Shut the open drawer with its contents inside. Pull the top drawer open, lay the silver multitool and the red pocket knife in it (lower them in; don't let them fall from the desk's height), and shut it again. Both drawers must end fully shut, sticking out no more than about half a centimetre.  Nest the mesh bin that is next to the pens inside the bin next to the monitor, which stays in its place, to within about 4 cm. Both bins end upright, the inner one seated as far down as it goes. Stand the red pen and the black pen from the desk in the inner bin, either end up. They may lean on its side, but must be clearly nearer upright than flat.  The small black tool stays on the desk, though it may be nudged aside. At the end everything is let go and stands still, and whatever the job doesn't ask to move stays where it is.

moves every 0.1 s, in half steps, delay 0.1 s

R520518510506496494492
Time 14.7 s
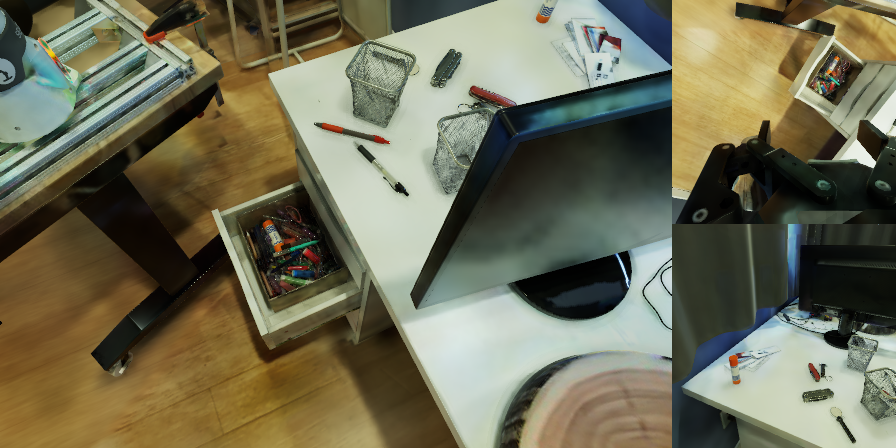C563 R417574290510599514553483583088e358471381

R540536519513492489492
R577570536525486479479
R604598544533480471485
R612630548536484469473
R604654544536490474483
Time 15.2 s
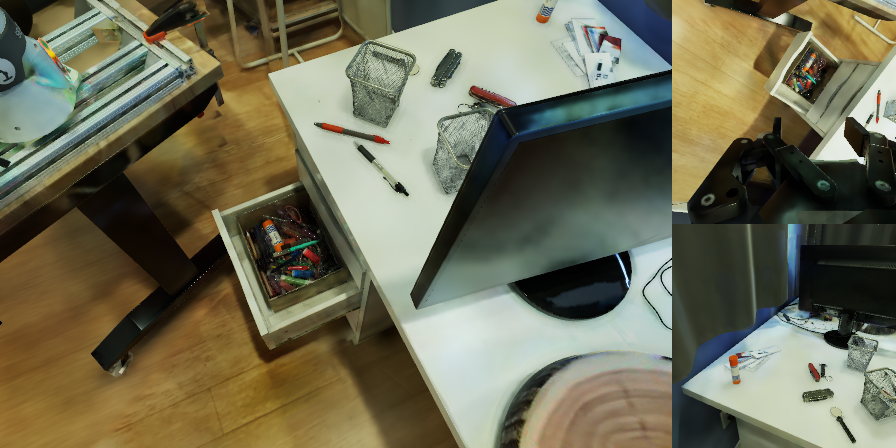C563 R431585299521593530542464583065e365469371

R579676536532504483473
R557690528529514491482
R533702519523526501481
R516708512519532508490
R503712503517536513482
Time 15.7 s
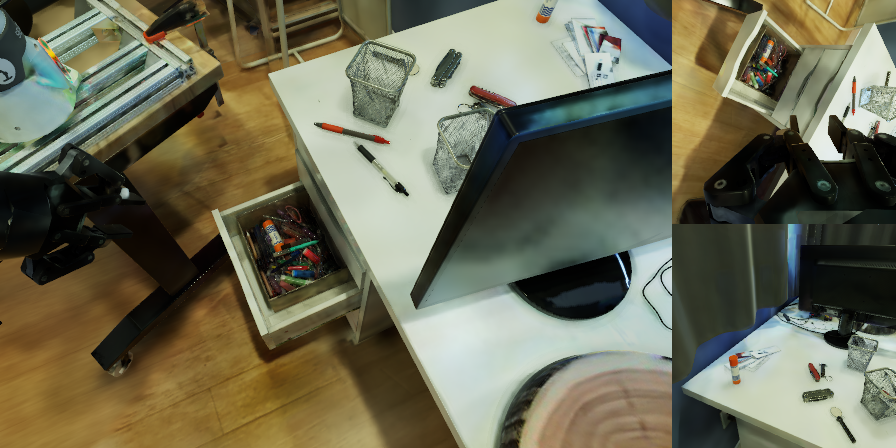C563 R444617309535582546547443568028e394472349

R498714501514538517491
R496716499514538517485
R494718500514540517493
R493716498512538513489
R495716497509536508494
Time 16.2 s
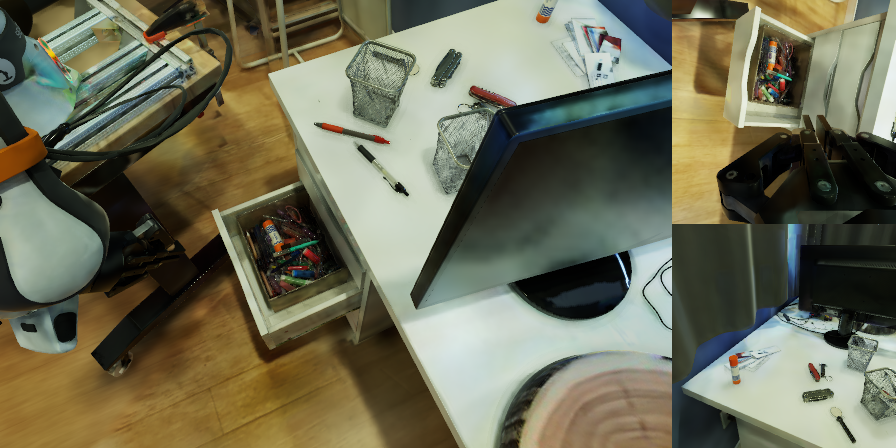C563 R443653313539581544568442546010e425492330

R499716496505532503492
R501714496503530497500
R504714494499524492495
R508712493496520487500
R512710490493516479500
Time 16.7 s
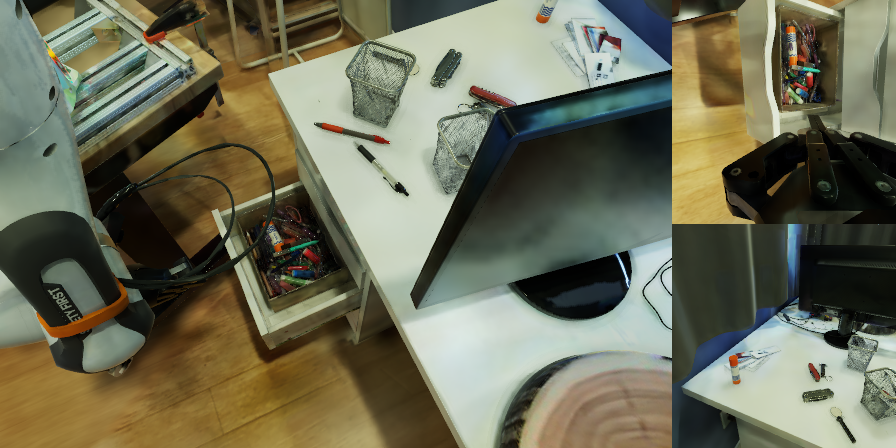C563 R442690315546580539575442531000e436525314

R515710489490512474500
R520698489487510473500
R525688492485508473500
R540644500489506480500
R554606506491504486500
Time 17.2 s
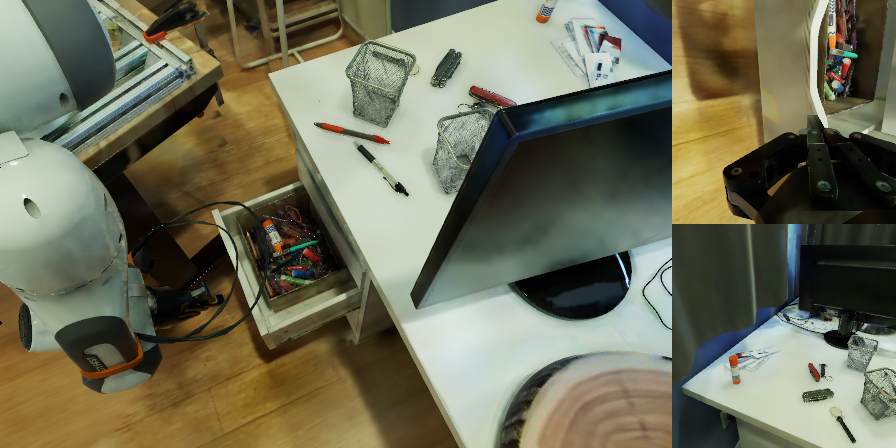C563 R444723317558575532568434530000e434556306

R561560506495504491500
R560528504494502494500
R551512501495502497500
R541506504
R541504510
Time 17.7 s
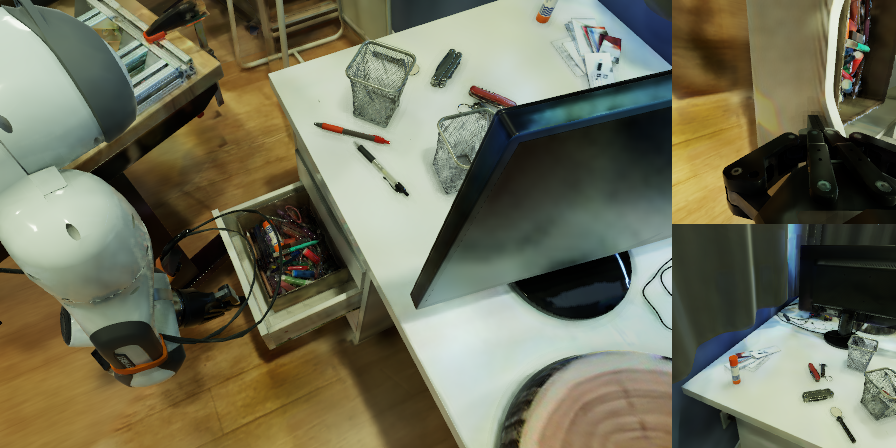C563 R453730319562572531566431531000e433567307

R552502517
R576500528
R594500539
R624498553
R645496565
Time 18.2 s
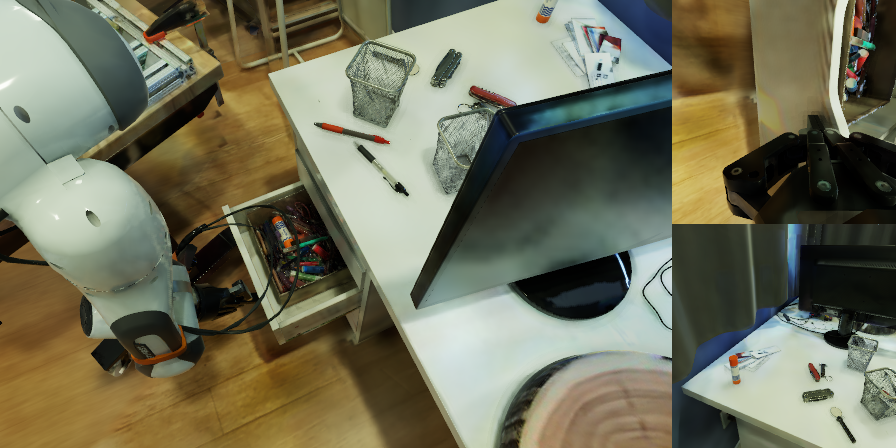C563 R462731323561573530567432531000e437567311

R659494571
R664494574
R664494574
R660496573
R637500561
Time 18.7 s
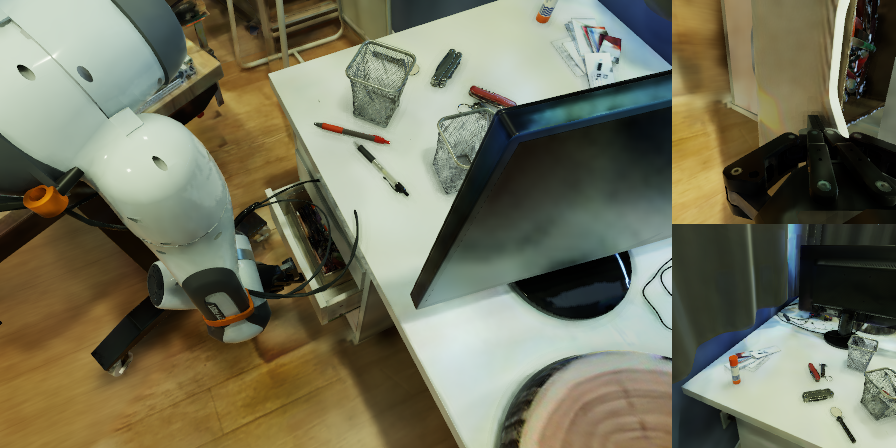C563 R489730336561573530566432533000e445568320

R617502551
R584506534
R561508520
R543510511499506503500e515516535
R536510507499506503500e515514533
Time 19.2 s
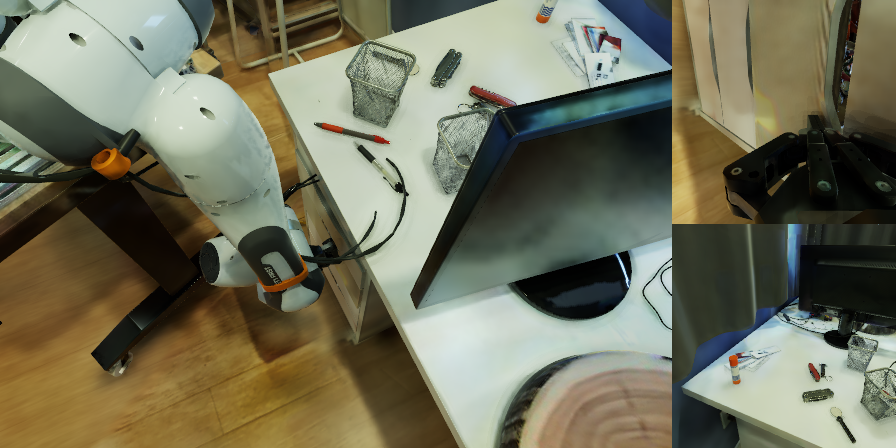C563 R504730343561573530566432533000e450569328

R543506511
R549504516
R549500516
R547498516
R547496516503504495500
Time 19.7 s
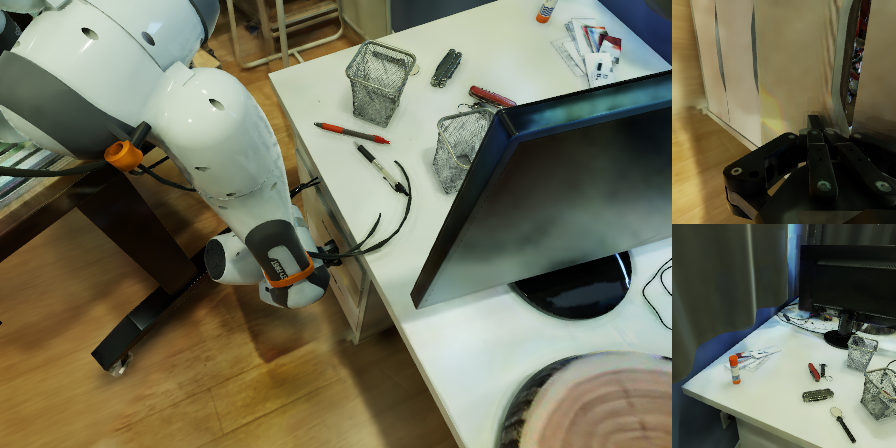C563 R504731343559575529568434533000e451570330

R547494516503504495500
R547494516503502495500
R548492518502502493500
R548492518504502492500
R548492518504502492500
R501486497504502492500
R453478479504502492500
R439428492505506475535
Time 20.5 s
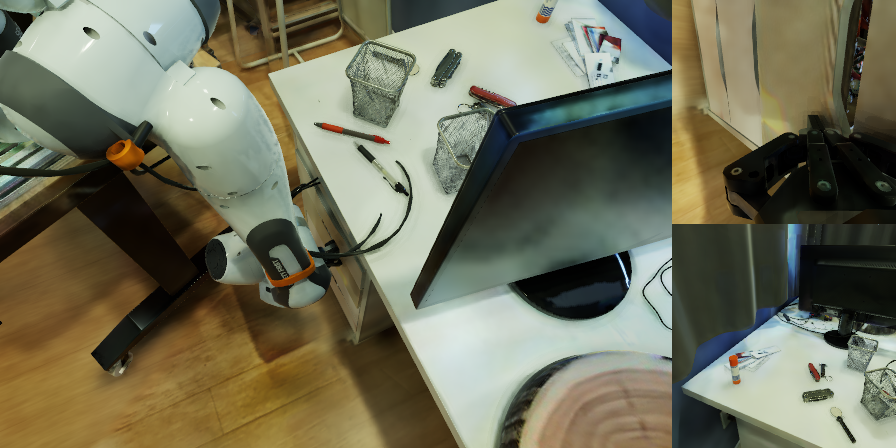C563 R504731343560575529567433532000e450569328

R428376504504510459535
R435326525511506444540
R441292538518500438540e450386403
R438286543527496439540e445400413
R434294548533494445540
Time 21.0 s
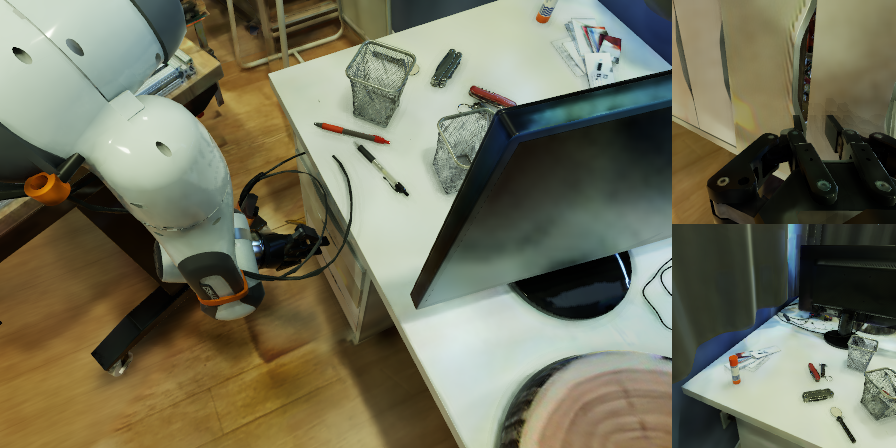C563 R494709348581548535542412523040e444561316

R457332543528496462540
R482368537519498475539
R500410525510498486530
R506438519504496492521
R504458511503496495512
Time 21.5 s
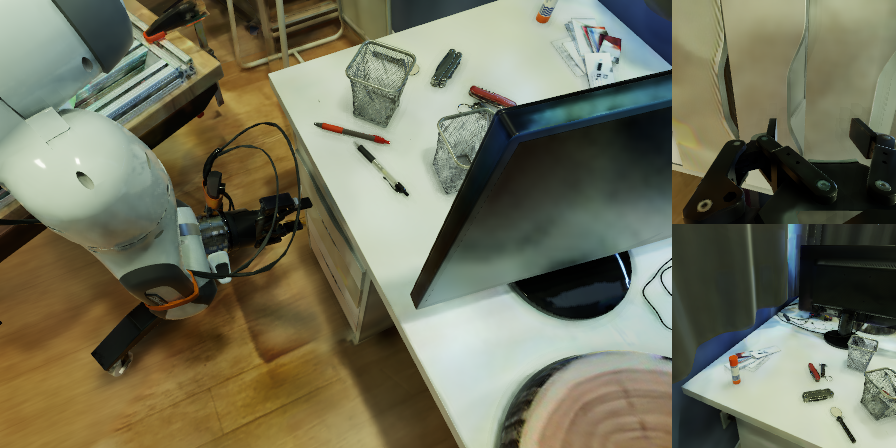C563 R489690354587529540527404511085e438553309

R500468506
R497474505
R497476505
R496480501
R497484499
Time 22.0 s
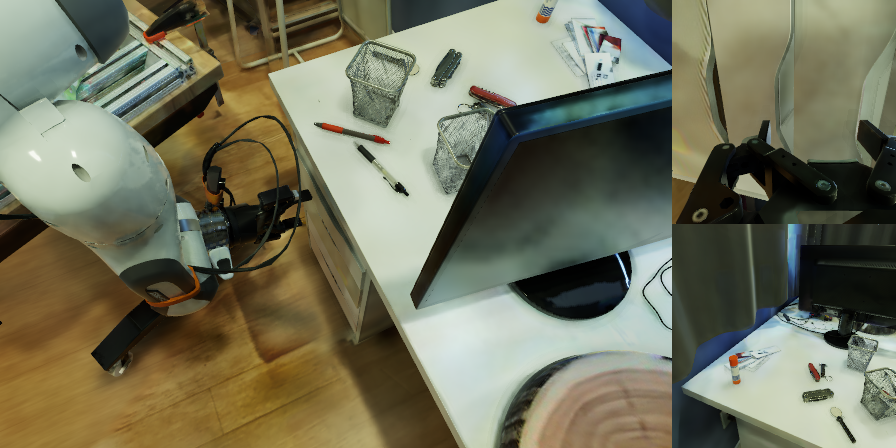C563 R490687355587528541525404511088e438551309

R497490497
R497496497
R497502497
R497504497
R499504498
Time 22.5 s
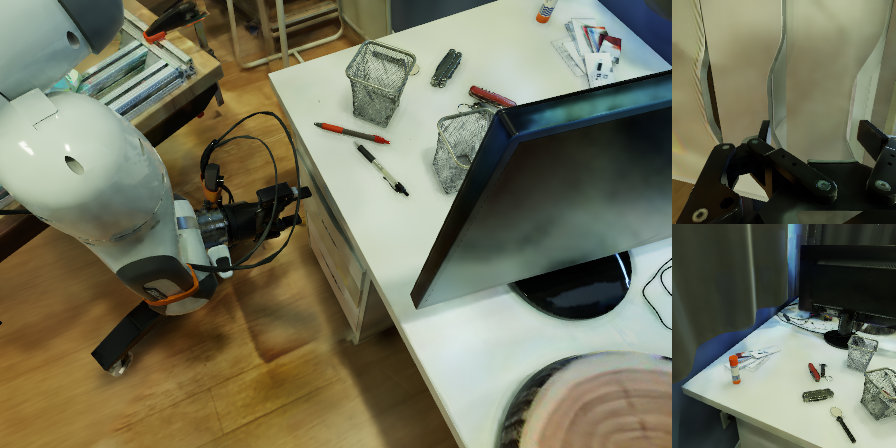C563 R489686355587528542525404511088e438549309

R499504498
hold
hold
hold
hold
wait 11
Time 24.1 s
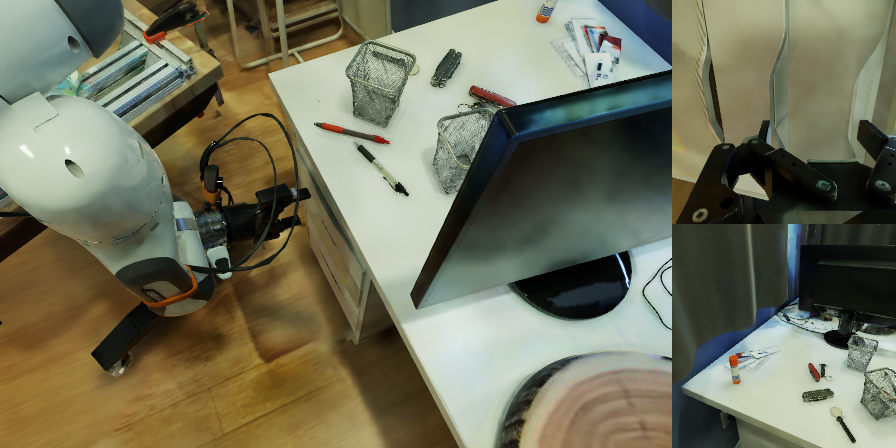C563 R489686354587528541525404511088e438550309

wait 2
R520500510
R538500519
R553502527
R560506531
R560512529497500505500
R555516529496500508500
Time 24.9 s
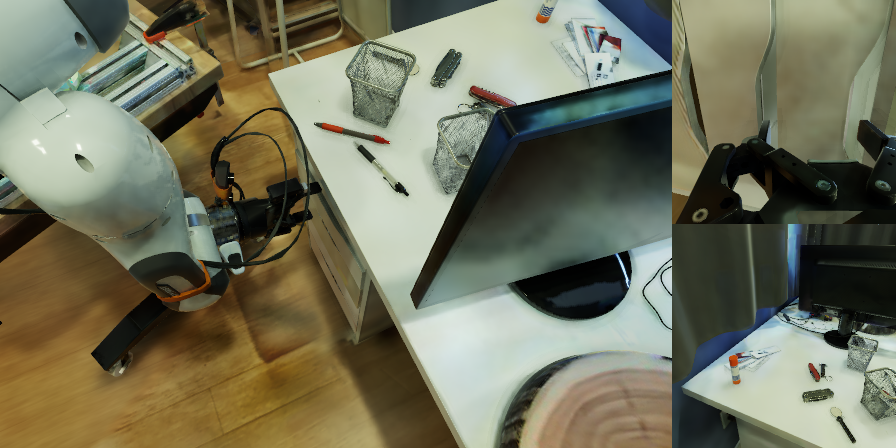C563 R497684358587524542521403511088e439550310

R540518519497500509500
R523518512499502509500
R514524506499502509500
R511530503499504509500
R511534503499504509500
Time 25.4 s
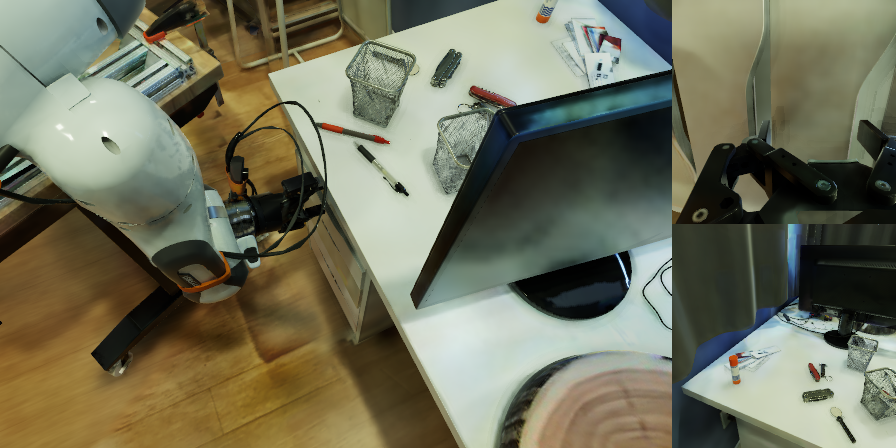C563 R501685360587524543521403512088e441551312

R510536505499504509500
R508540506499502509500
R508542506499502509500
R505560503499502509500
R503580503499502509500
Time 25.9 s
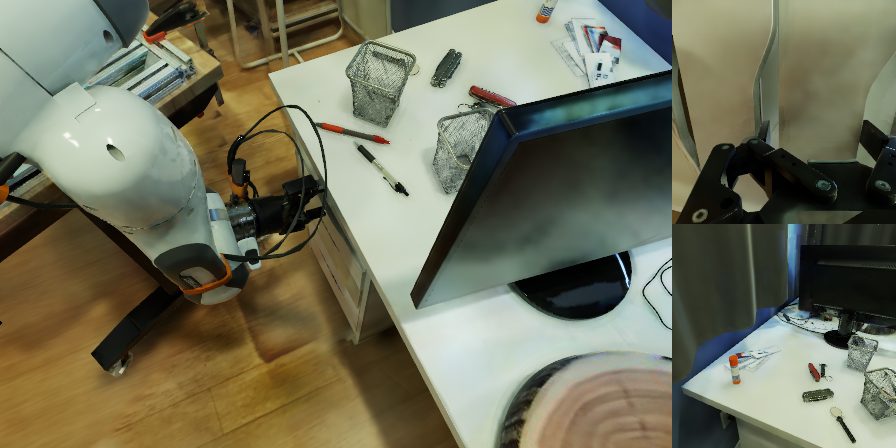C563 R501687360587524542521403511089e441553312

R483578493497502511500
R461578483496500514500
R433578469492500521500
R406578456490500526500
R396576451488500529500
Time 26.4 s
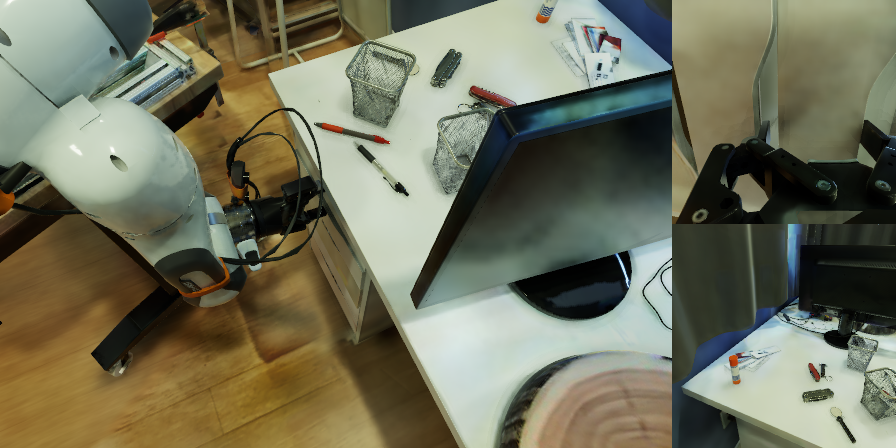C563 R500687360588520542518402509089e440555312

R379576442486500534500
R369574437483500539500
R389574447482500537500
R393574448482502535500
R389572447482502537500
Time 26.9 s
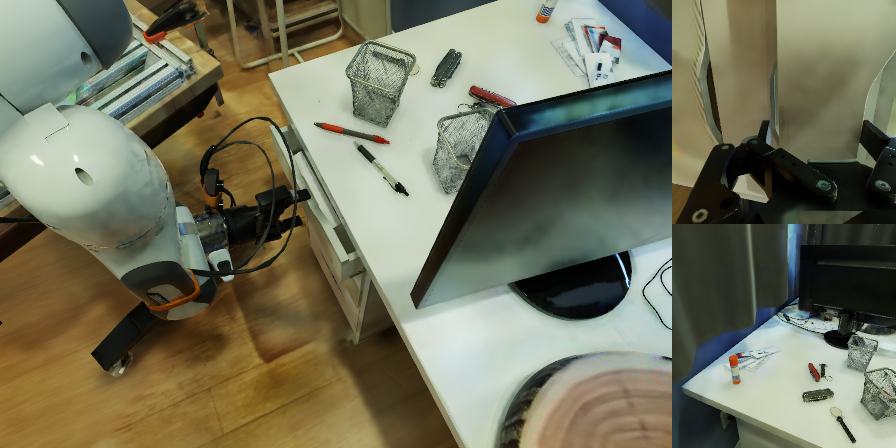C563 R487687354587525542523403511089e438552309

R379572442481500538500
R374572440481500538500
R366570436479500540500
R364570434479500540500
R386570446481500538500
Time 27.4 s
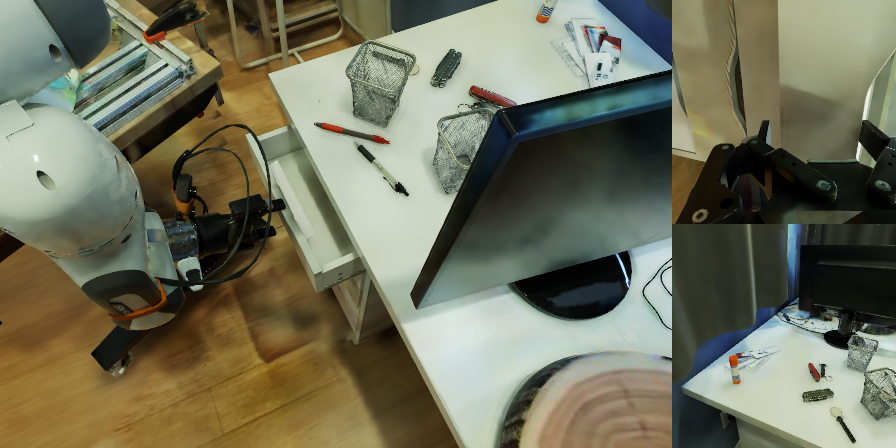C563 R474687347585533541530406514089e436548306

R393568448482500537500
R393568448482500537500
R391568447482498537500
R391566447481498538500
R393566448482498537500
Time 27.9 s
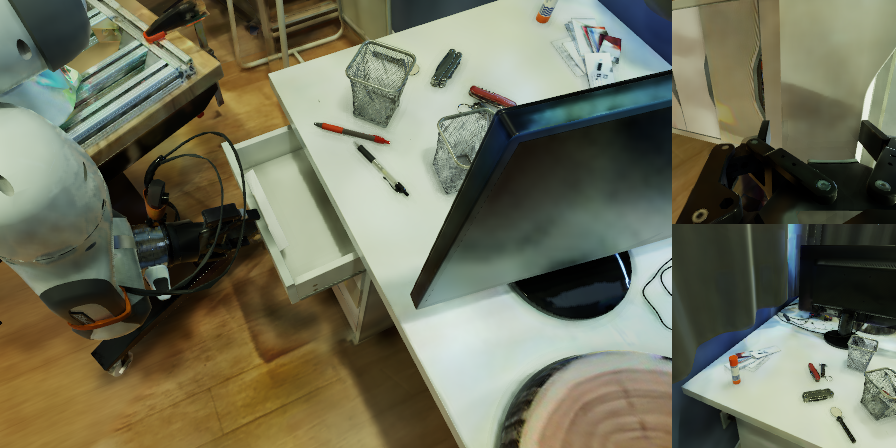C563 R463687342583540539536408516089e434544305

R410566455483498533500
R418566459483498533500
R425566463484498530500
R428566464484498530500
R430566466484498530500
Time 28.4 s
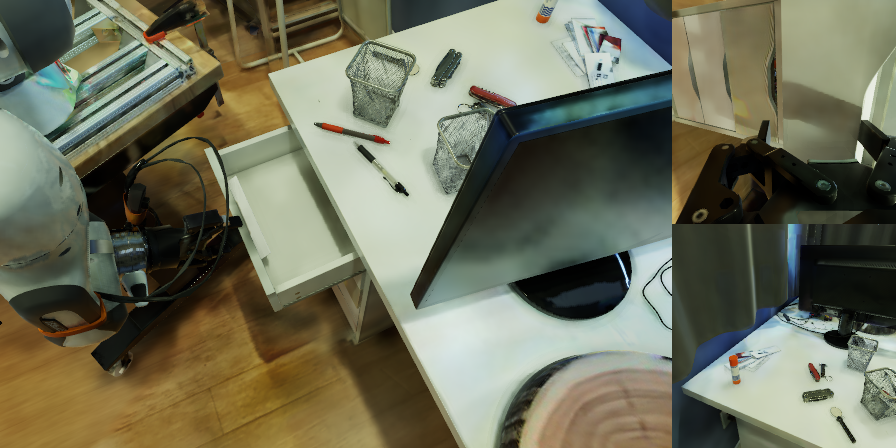C563 R456687339581544538540410518089e432542304

R430566466484498530500
R430566466484498530500
R430566466484498530500
R433566467486498530500
R438566469486498528500
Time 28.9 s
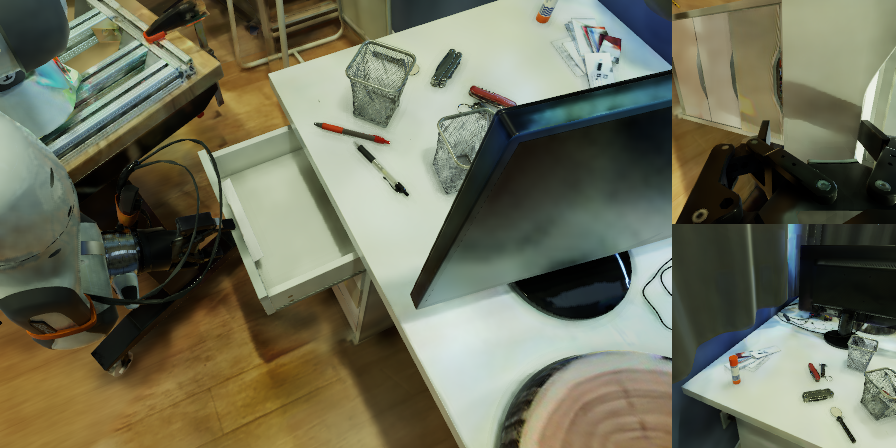C563 R453687337580546538542411519089e432541304

R443566472486498528500
R445566473488498527500
R448566475488498527500
R448566475488498527500
R448566475488498527500
R448566475488498527500
R448566475488498527500
R460516479488498527500
R470466486488496527500
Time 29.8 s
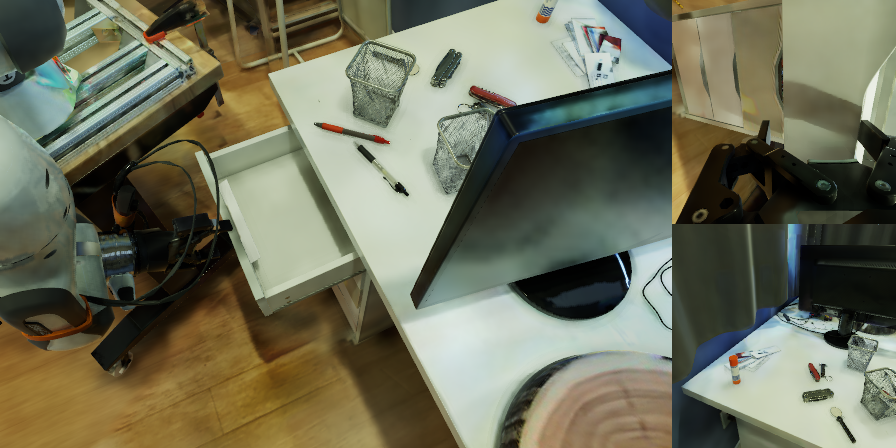C563 R452687337580547538543412520089e432538305

R488424502478478524500
R512384519473462519500
R549350541466442511493
R574334560463430508493
R586330573459424505492
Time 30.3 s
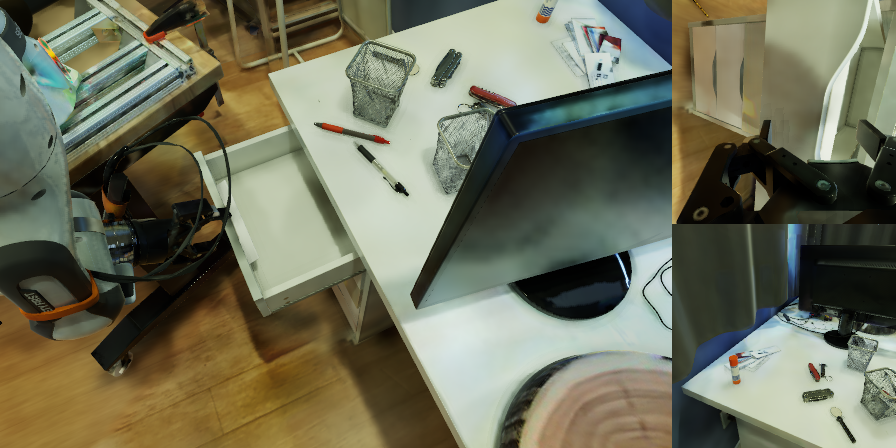C563 R455673339567558547542419541081e434519316

R589332583459424505500
R598336590461430502494
R596346591461434502500
R595360594461438502494
R595372594460442500500
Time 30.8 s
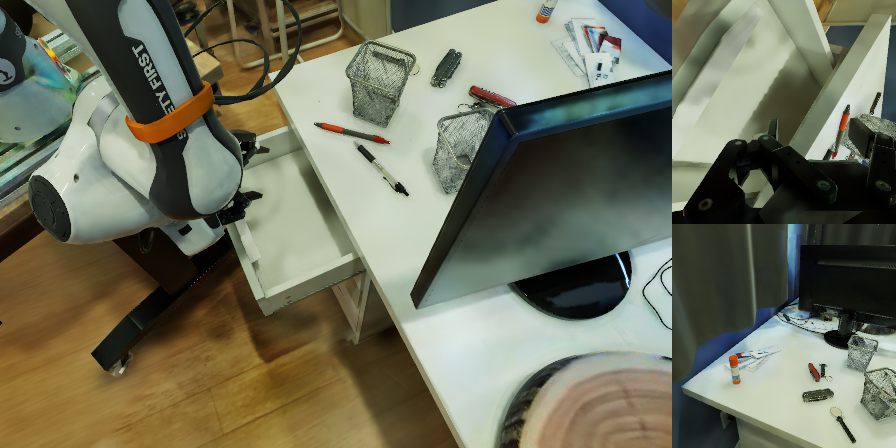C563 R476647355540570559514432572074e433490343

R597386595460446500495
R604396595460450498500
R613406596460454498500
R619414596461456496500
R624422599463458495500
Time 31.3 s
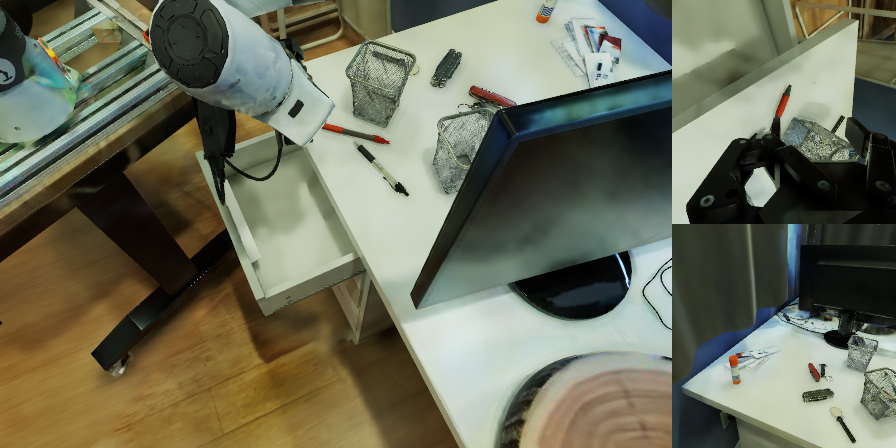C563 R496629375519583553484450585069e424479362

R629430602463458495500
R635438602462458493493
R642446604464458493493
R649466606463454491493
R656486606462452493500
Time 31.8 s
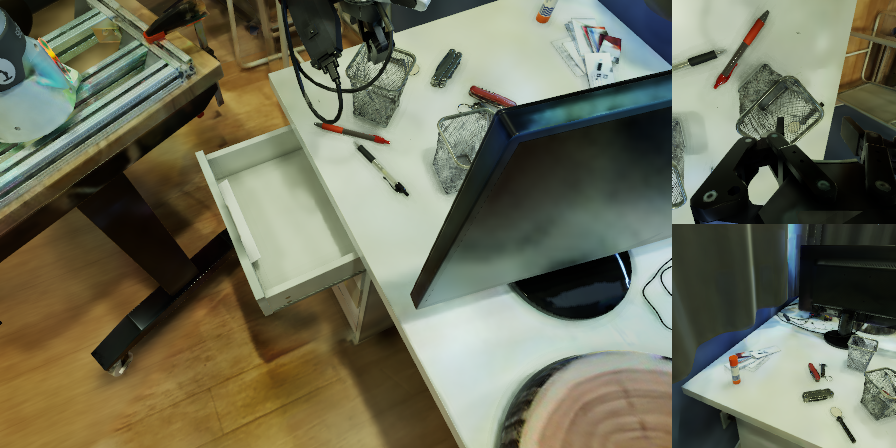C563 R518616394508593536455471584062e427481372

R658522599461446496500
R661552591460442498500
R655596570461442498500
R646630556461442498500
R627644541468448498500
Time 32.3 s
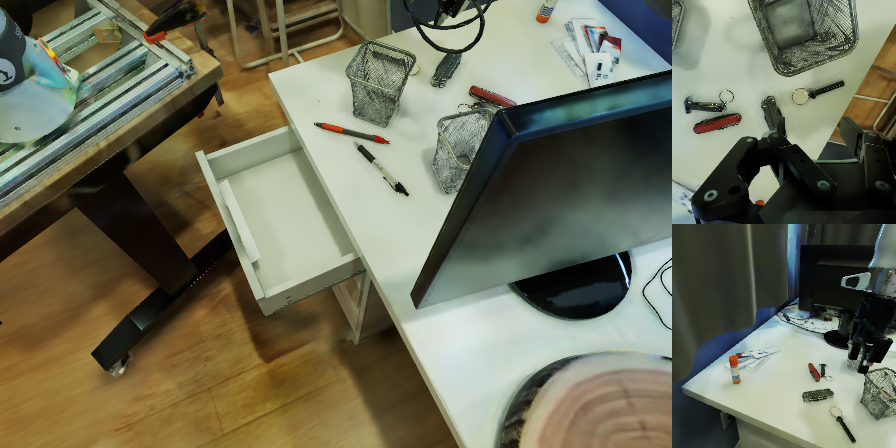C563 R542624408500599512426492566060e442496382

R610644536472454498500e595676547
R583618530482466497500e567644531
R559590527491478497500
R541548529499488498500
R528514529503492497500
